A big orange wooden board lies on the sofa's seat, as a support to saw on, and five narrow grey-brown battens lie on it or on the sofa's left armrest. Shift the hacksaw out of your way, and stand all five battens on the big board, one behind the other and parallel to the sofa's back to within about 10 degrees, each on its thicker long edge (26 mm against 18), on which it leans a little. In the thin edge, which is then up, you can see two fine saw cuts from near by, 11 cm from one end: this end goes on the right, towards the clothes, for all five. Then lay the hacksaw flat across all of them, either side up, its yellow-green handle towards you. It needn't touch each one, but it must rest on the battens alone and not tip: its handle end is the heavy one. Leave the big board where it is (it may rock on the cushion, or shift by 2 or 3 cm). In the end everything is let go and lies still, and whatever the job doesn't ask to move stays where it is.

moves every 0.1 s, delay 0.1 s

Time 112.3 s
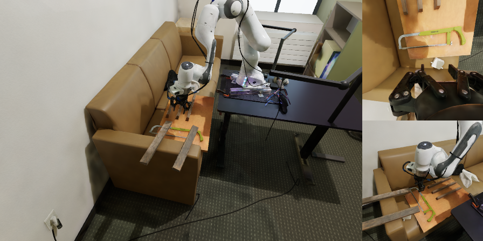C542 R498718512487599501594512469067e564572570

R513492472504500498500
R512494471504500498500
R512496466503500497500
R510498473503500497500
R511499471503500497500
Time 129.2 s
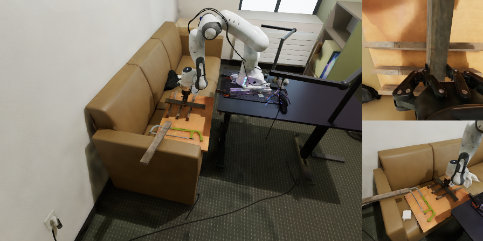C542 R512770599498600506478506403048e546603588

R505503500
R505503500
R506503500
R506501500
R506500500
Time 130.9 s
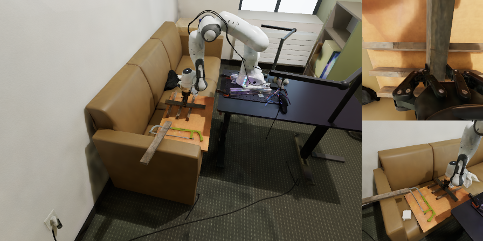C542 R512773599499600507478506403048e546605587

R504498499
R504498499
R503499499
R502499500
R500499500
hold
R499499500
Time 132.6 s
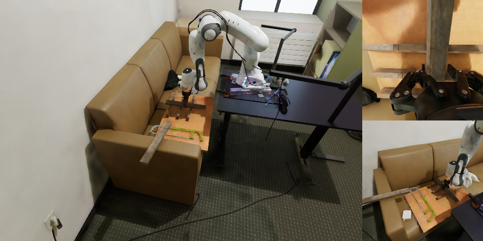C542 R513772599500600506478506403062e546605588

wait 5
R499494500503500500500
R499488500505500499500
R499481499511500498500
R499475498516500498500
R499476494521501497500
R498479490524501497500
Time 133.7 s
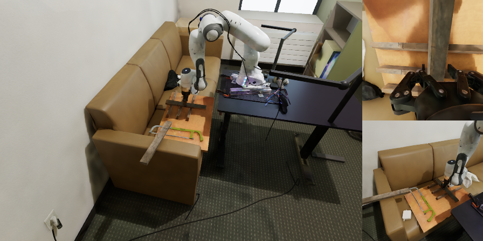C542 R513769599502599512479512403062e547602581

R497485489526501497500
R495491491527501498500
R490496494528500499500
R486501496528500499500
R483506498528500500500
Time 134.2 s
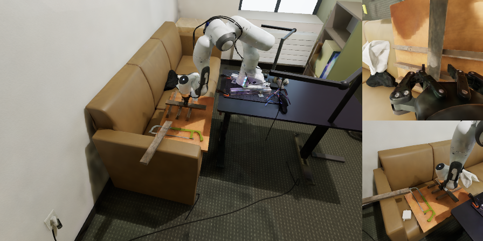C542 R516762594512589543482545412062e557602548

R481508497528499500500
R480511498529499500500
R479513497529498501500
R478517498529498501494
R477520498529497501494
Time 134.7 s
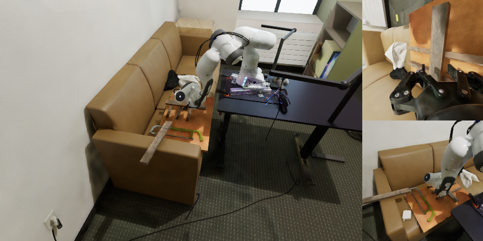C542 R517762591520569569486572432062e566616533

R477524501526496502494
R477526502524495502500
R478527507518495503500
R479526509514495504500e499554516
R481522512509495504500e495537517
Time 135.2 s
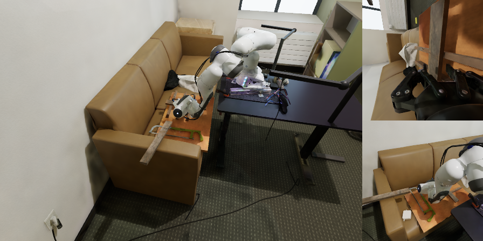C542 R517767592524548585490588453055e569636531

R484518513506496504500
R487514509503497504500
R489510506502497504500
R491508504501497504500e492503509
R492507503501497504500e492501509
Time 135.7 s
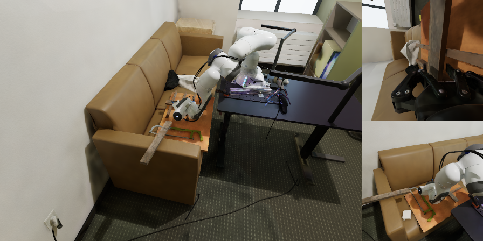C542 R515770597522543588491590458055e567643535

R493508502500498504500
R493506502499498504500
R493505502499498504500
R493505499499498504500
R494505497499498504500e495497504
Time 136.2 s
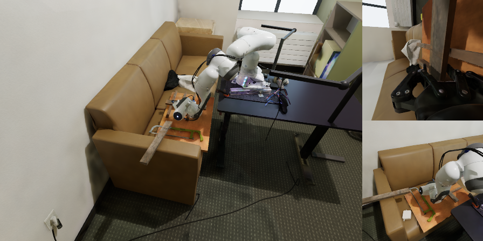C542 R515771600522541588491591460055e565643537

R494505496499497504500e496497504
R494505495499498504500
R494505495499498504500
R494504495499498504500
R494504495499498504500
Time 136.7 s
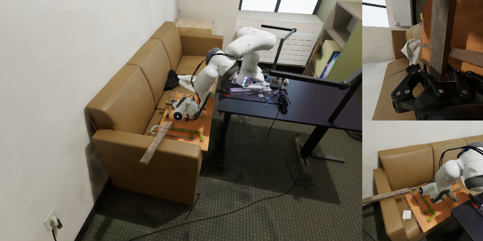C542 R514771600521541589491591460055e564642538

R496504497499498503500
R497503499
R499502501
R500501502
R501501502
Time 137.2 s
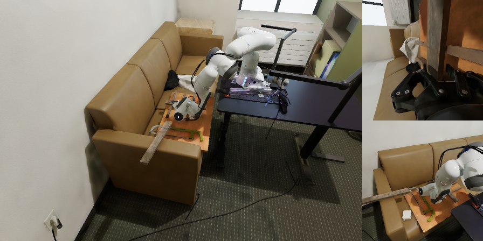C542 R513772599518543588488590459055e564642538

R501501502
hold
hold
hold
hold
R500499501500500500460
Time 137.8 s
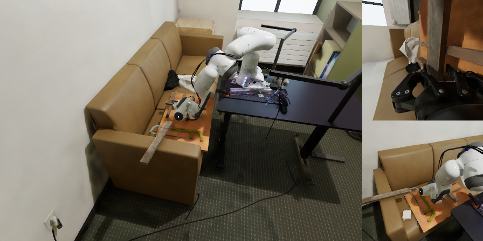C542 R513772599519543588489590459055e564642538

R500498503500500501460
R501496504500500501460
R501494506500500500460
R501493506500500500465e494488503
R502490508500500500466e493485504
